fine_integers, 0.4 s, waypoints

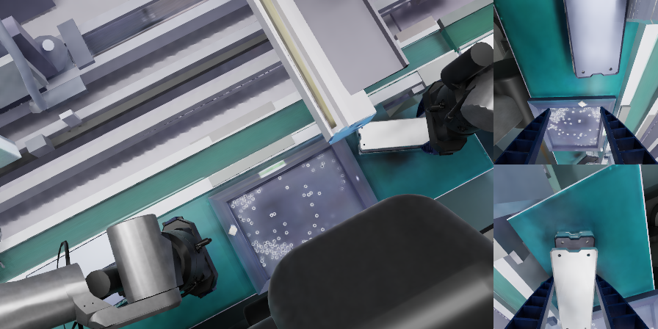R 210 -350 49, 3 8 -100, -92 39 1, 52. L 201 101 95, 0 -21 -98, 100 0 0, 68. Camera 146 45 1145, 14 -8 -99, -47 -88 0
20953,-35040,4862,-16916,25653,804,5190,20088,10078,9487,21151,21103,-2206,6797

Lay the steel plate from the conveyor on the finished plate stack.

20673,-35304,4050,-16978,25576,834,3928,20114,10059,9490,21153,21105,-2197,6840
